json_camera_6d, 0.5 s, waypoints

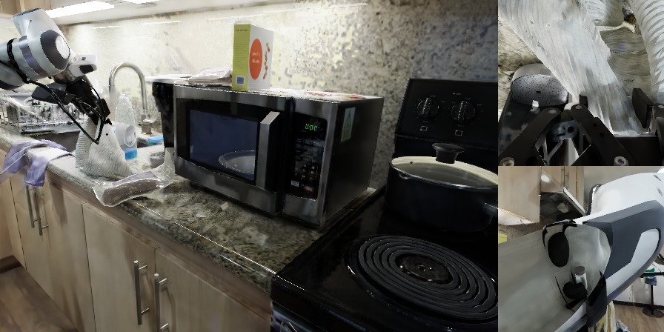R -466 -138 990, 21 68 70, -87 -19 45, 47. Camera 336, 5 -96 -29
{"arm": {"position": [-0.466, -0.138, 0.990], "rotation": [-0.438, 0.707, -0.556, -0.874, -0.189, 0.448], "gripper": 0.047}}

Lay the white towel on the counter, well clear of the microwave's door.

{"arm": {"position": [-0.465, -0.140, 0.995], "rotation": [-0.439, 0.735, -0.517, -0.864, -0.186, 0.469], "gripper": 0.077}}
